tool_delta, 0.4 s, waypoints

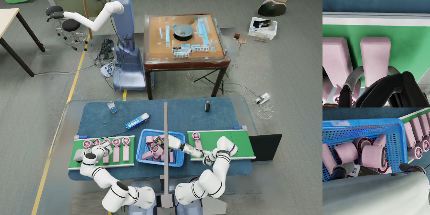R -10 1217 447, -59 81 0, -78 -57 28, 85, tips -1 77 139, -12 148 155, -14 79 84, -31 80 76, -48 86 70. L -598 1335 426, -1 91 42, -100 3 -7, 47, tips 16 86 130, 34 131 146, 27 79 92, 41 82 80, 57 89 63. Camera 1394, -2 84 54, 100 2 0

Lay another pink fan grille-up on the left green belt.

R512490509505497491497i500500500r500500500 L488499469501500500507i500499500
